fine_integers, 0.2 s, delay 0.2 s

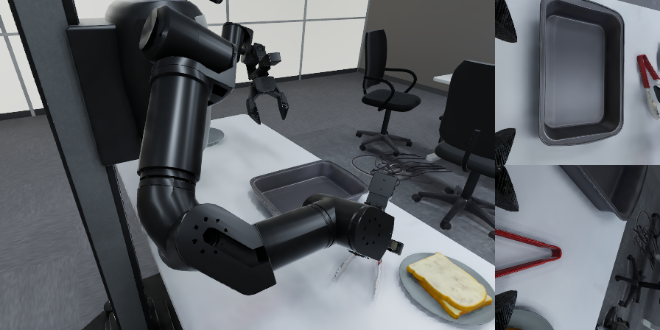R 410 -347 60, 65 38 -66, 50 -87 -1, 88. L 386 127 214, 0 -57 -82, -100 0 0, 92. Camera -149 -746 624, 39 78 -49, 89 -45 0
41032,-34658,6049,-25931,-6878,-11614,8766,38640,12718,21353,18767,-18795,5839,9163

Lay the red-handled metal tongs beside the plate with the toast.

35317,-35808,12076,-25980,-6970,-11701,9100,38641,12707,21369,18744,-18812,5850,9185
